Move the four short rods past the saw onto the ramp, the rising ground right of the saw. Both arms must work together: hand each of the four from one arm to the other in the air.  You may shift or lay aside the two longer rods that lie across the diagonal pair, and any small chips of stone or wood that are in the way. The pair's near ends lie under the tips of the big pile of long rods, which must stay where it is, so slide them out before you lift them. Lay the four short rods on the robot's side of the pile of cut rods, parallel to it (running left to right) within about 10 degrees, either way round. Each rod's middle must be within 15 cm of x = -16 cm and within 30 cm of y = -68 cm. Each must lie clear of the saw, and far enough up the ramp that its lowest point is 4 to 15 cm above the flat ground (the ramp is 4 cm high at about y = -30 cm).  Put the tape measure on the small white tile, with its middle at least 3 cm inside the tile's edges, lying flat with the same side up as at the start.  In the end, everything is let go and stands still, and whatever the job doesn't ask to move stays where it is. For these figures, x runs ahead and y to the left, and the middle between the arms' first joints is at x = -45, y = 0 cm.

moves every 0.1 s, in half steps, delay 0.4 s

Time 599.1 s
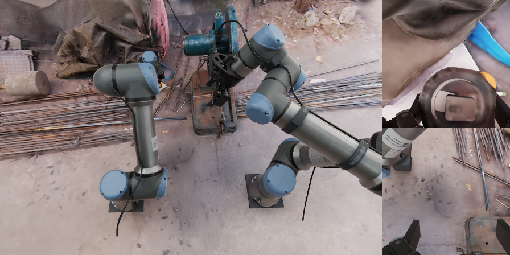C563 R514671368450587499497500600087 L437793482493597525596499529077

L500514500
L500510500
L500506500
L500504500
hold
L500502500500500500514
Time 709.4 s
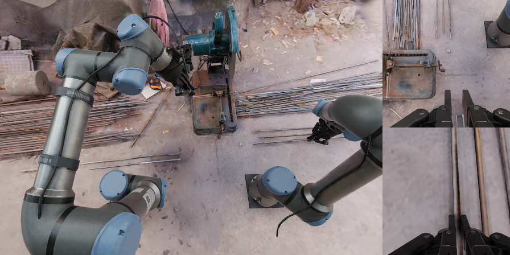C563 R663776372460592499496500600008 L500663368550586502504500400016

L502500498500458500500
R500494500 L502500498500458500500
R502492500 L502496496500456500500
R500486500 L502494496500456500500
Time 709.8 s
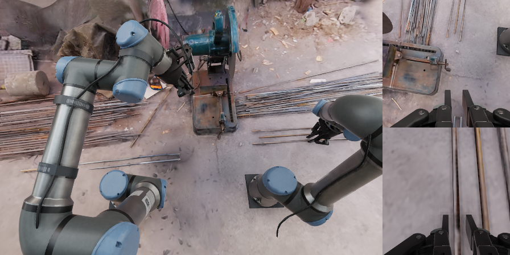C563 R663777371460592498496500600023 L500663369549586513526500404016

R500484502 L502492498500458500500
R500484500 L502494498500458500500
R502488502 L502494498500458500500
R500492500 L502498496500466500500
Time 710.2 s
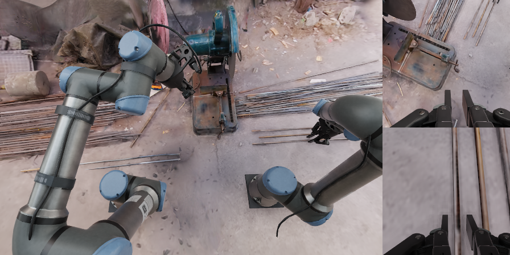C563 R663775371460592498496500600023 L500662369543586527552500415016

R500496500 L502500496500474500500
R500498500 L502502496498488500500
L504502496
hold
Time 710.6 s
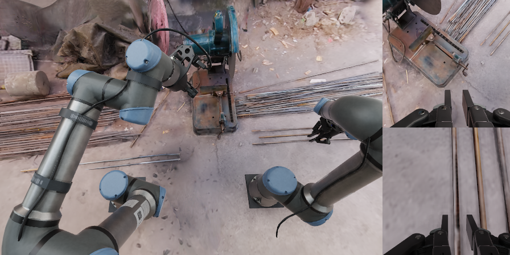C563 R663773371460592498496500600023 L500661369536586536571500429016

hold
hold
L502504506
L502516522
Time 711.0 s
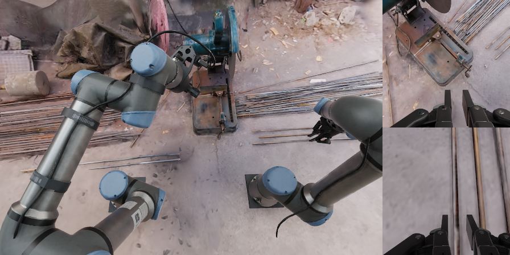C563 R663773372460592498496500600023 L500661369533586538576500436016

L502534550500498502500
L498556578
L493576603500496502500
L485596621498496500500
L474614634498494500500
L460632639498494502500
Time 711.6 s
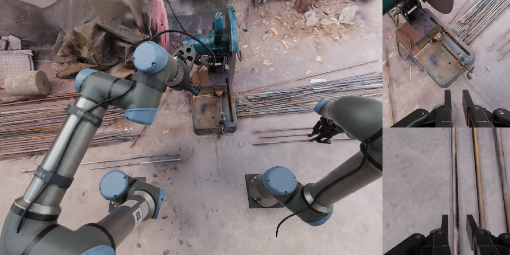C563 R663773372460592498496500600023 L500665374532587538577500436016

L446650640498494502500
L432666635498494502500
L417678624498492500500
L404688607498492500500
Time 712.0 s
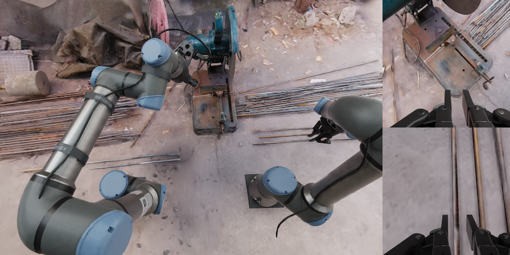C563 R663773372460592498496500600023 L496686400530587539579500438016

L392692588498492500500
L385692569500494500500
L383688545500492500500
L383682523500492500500
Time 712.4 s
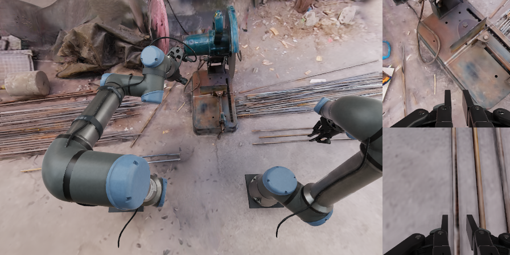C563 R663773372460592498496500600023 L485713420528588539581500441016

L388672500500492498500
L397658484500494498500
L405642469500492498500
L417626460500492500500
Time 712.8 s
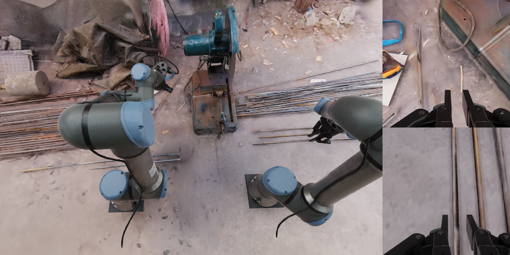C563 R663773372460592498496500600023 L465747432526588540583500445016

L428608453500492500500
L440592450
L452574451502496498500
L461558457502496498500
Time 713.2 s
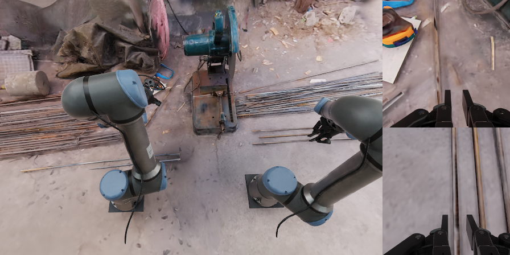C563 R663773372460592498496500600023 L446775429525587542586500449016

L471544464
L480532471
L489518483500498500500
L493508490
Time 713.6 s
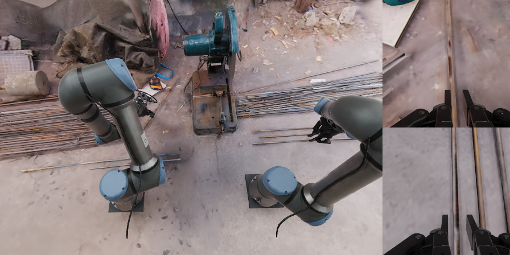C563 R663773372460592498496500600023 L436791421524587543587500452016

L498502498
hold
hold
hold
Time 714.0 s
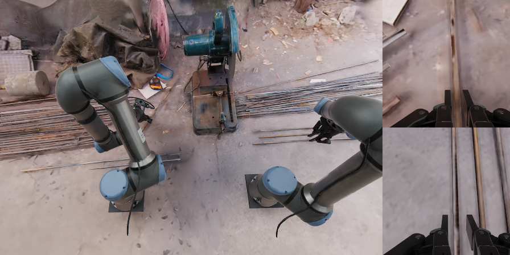C563 R663773372460592498496500600023 L433796416524587544588500453016

L500502498
L502502498
L502504498
L502504498
L504506498
L504506500
L504504500
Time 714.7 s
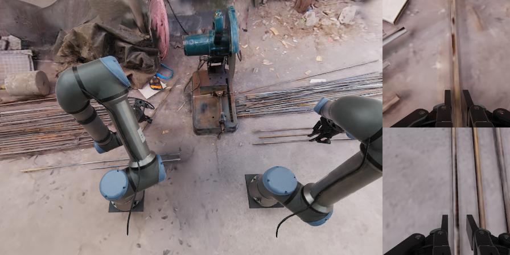C563 R663773372460592498496500600023 L432797416524587544588500453016

L504504500
L504504500
L504506500
L504506500
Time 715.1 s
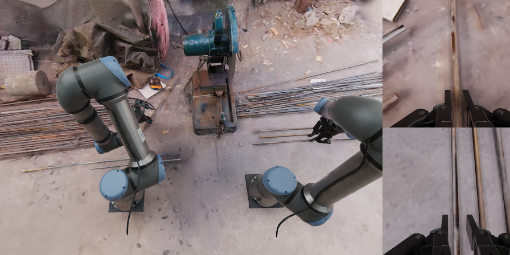C563 R663773372460592498496500600023 L433798416524587544589499454016

L504506500
L504506500
L504506500
L504506500
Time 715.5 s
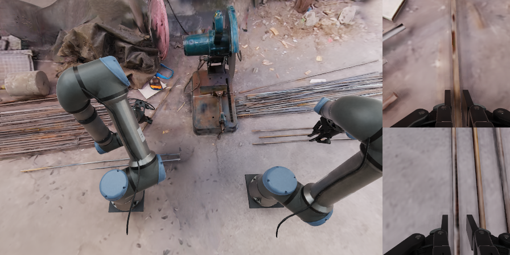C563 R663773372460592498496500600023 L433798416524587544589499454016

L504504500
L504504500
L504504500
L504504500
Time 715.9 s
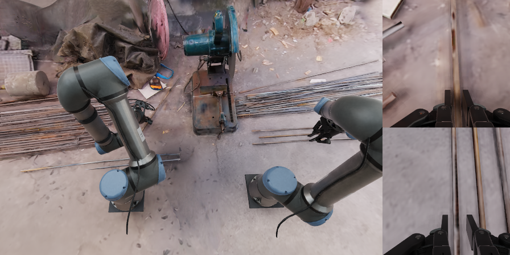C563 R663773372460592498496500600023 L433800415524587544589499454016

L502504502
L502504500
L504504500
L504502500
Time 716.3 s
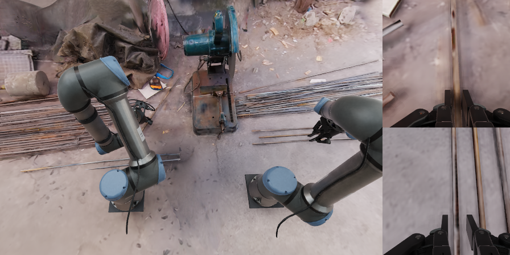C563 R663773372460592498496500600023 L433800415524587544589499454016

hold
L504498500
hold
hold
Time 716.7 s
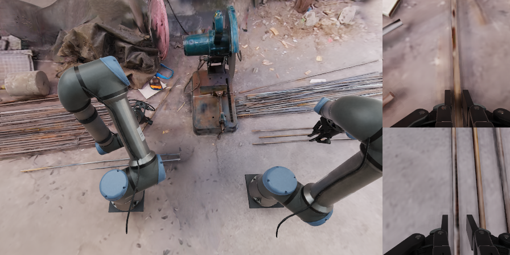C563 R663773372460592498496500600023 L433801416524587544589500454016

hold
hold
L510500495
L521500488
L523500488
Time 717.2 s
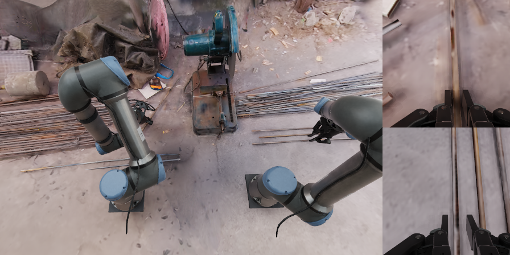C563 R663773372460592498496500600023 L433801416524587544588499453016

L518502501
L513502515
L512502521
L511502519
L509500517
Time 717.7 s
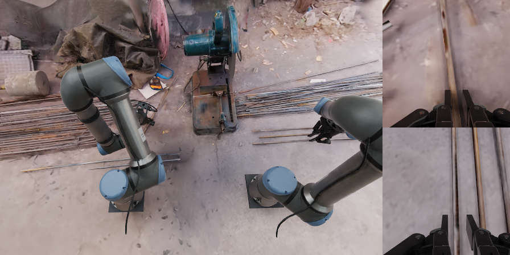C563 R663773372460592498496500600023 L436801414524587544588500453016

L509500515
L505500510
L505500510
L505500510
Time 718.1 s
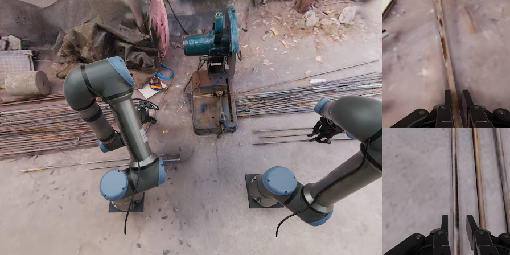C563 R663773372460592498496500600023 L438801418524587544588499453016

L505500514
L505500512
L505500510
L505500508
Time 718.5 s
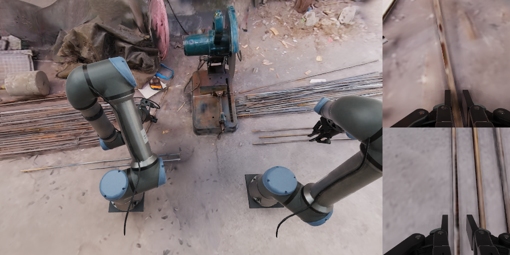C563 R663773372460592498496500600023 L439801419524587544588499453016

L503500508
L503500508
L503500508
L505500508
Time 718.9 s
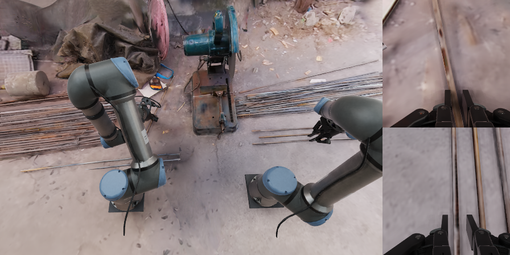C563 R663773372460592498496500600023 L440801421524587544588499453016

L502500506
L502500506
L502500504
L502500506
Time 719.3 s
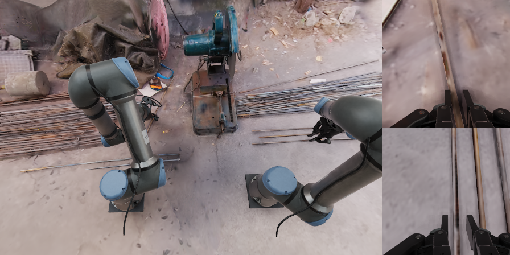C563 R663773372460592498496500600023 L441801423524587544588499453016

L502500506
L502500506
L502500504
L502500502500500500485
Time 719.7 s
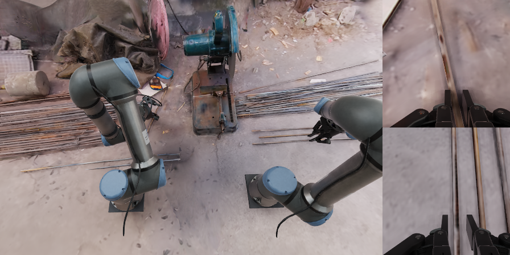C563 R663773372460592498496500600023 L441801423524587544588499453016

L500500502500500500485
L500500500500500500486
L500500500500500500491
L500496500500500500492
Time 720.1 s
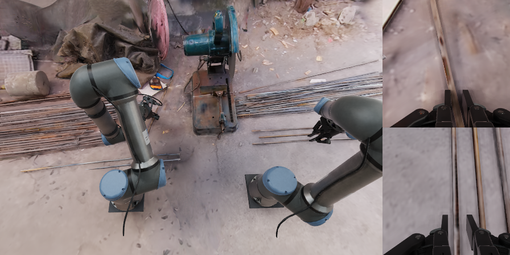C563 R663773372460592498496500600023 L442801424524587544588499453015

L500494500500500500493
L500494500500500500493
hold
hold
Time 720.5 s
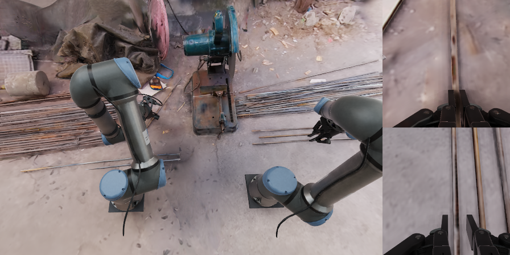C563 R663773372460592498496500600023 L442801424524587544588499453008

hold
R492494499 L511498507
R484488499 L521498513
R478484500 L529498516
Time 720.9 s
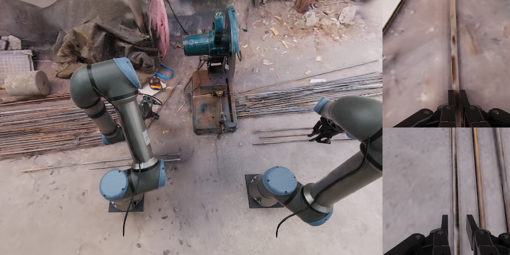C563 R663773372460592498496500600023 L442800424524587544588499453008

R478486500 L529496514
R478486500 L529496516
R476486498 L527494516
R480486499 L523494514
R450466498500500502500 L517464511
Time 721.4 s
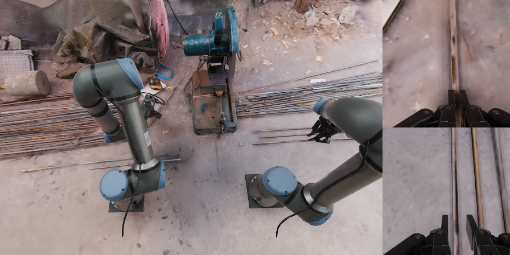C563 R660771372460592498496500600023 L445800426524587544588499453008

R420446498 L511434511
R394428498500500504500 L498406494
R396428498 L490404475
R394428498 L480404443502504500493
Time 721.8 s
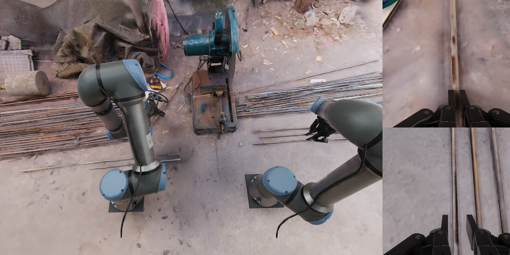C563 R656768371460592498496500600023 L450799428524587544588499453008

R391428496500500502500 L475406430502508500493
R389426496 L478408413502518500493
R391426496500500504500 L486406413500524500493
R391426496 L492406412500530500493
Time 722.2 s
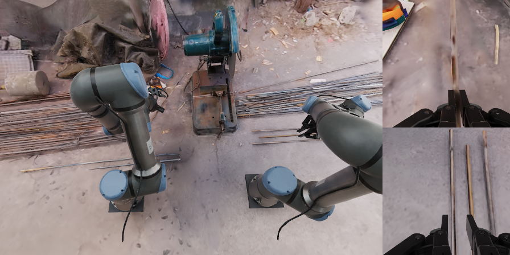C563 R636754371458591499496500600023 L450781425524587544588500452008

R391428496 L494406412500530500493
R389428496498500502500 L498408412500532500493
R389428496 L500408412502534500493
R391426496500500504505 L510406415502536500493
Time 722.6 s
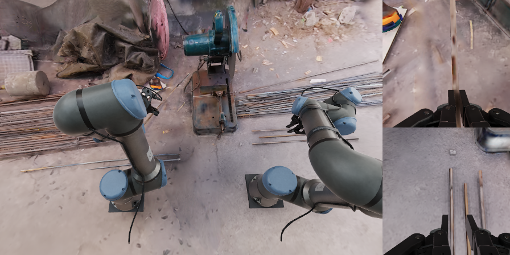C563 R616741371457590499496500600023 L448764409530587540580500440008

R392424498500500504505 L516402421502536500493
R392424498500500504505 L533400429500534500493
R390426498 L542398437500534500493
R392426498 L556400448500534500493
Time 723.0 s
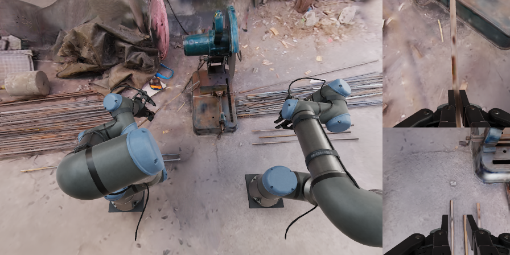C563 R599729370456590498496500600023 L449750394537587533567499426008

R392426498500500502500 L567400453502534500493
R392426498 L580404464500532500493
R391426496 L584406470500530500493
R391424496500500502500 L588408475500530500493
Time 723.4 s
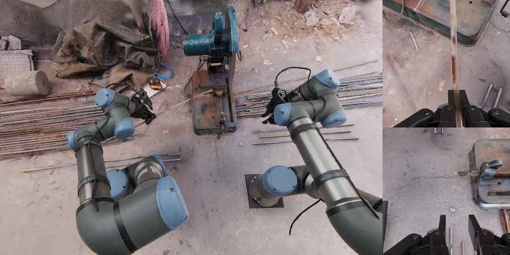C563 R579716369454589498496500600028 L455732381544587524550499413008

R392424498 L586410474500530500493
R392424498500500504500 L588408475500530500493
R392426498 L588408475500530500493
R400432497 L583410478500526500493
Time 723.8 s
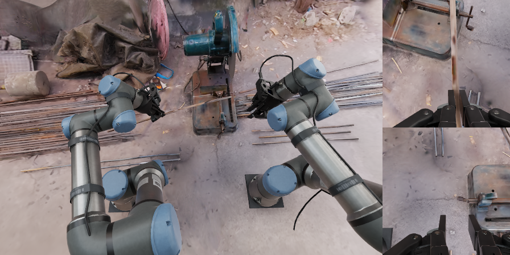C563 R557701369453588498496500600028 L471712374548587514529500404008

R406438499500500502500 L579412480500522500493
R418446498 L567416489500514500493
R424450500 L558420496500508500493
R430452499500500502505 L548424500
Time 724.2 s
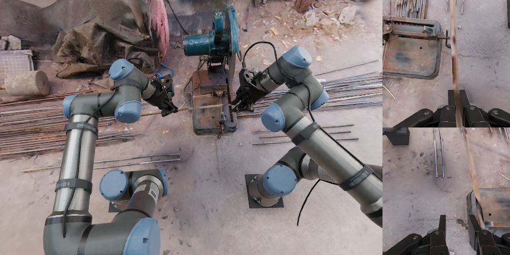C563 R537687368452588498496500600028 L487695369550587505510500401008

R432454499500500502505 L546424501
R440460498500500502505 L540432501
R448466500 L534442504
R472480500 L520468503
